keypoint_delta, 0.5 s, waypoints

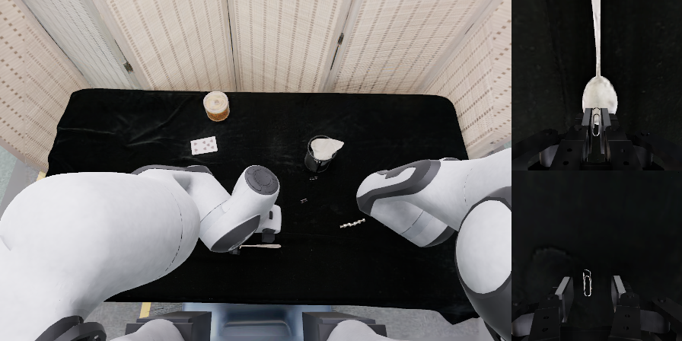R 376 818 215, 0 100 0, 15 0 -99, 34. L -77 797 146, -25 95 -16, -5 -18 -98, 7. Camera 849, -1 91 41, 100 1 0

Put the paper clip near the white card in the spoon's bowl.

R500500500499501504500501495 L504518493503503509502500495
